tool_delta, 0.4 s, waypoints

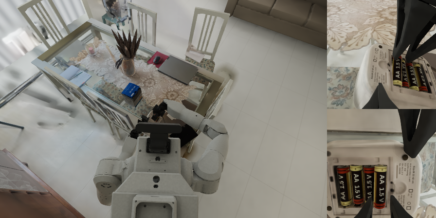R -44 1306 658, -40 92 1, -80 -35 48, 19. L -103 1308 622, 46 34 82, 87 0 -49, 0. Camera 1387, 2 88 48, 100 -2 0

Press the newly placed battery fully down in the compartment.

R498500498500500500499 L491500501501496499500
